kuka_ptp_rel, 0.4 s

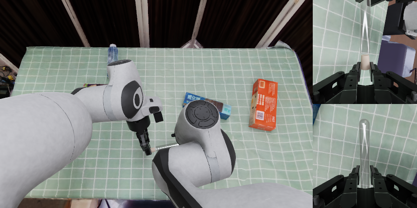R joints -2 -6 25 -157 5 151 49, 365 -102 118, 0 -1 -100, -97 -25 0, 19. L joints -21 14 1 -132 -28 113 27, 339 25 116, -58 -24 -78, -75 -21 62, 17. Camera 229 -13 834, 37 2 -93, 6 -100 0

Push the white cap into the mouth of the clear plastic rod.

R: GRIP(0.0)
L: PTP_REL {A1 -0.45, A2 0.06, A3 0.07, A4 0.22, A5 -0.21, A6 -0.05, A7 -0.27}
L: GRIP(0.5)
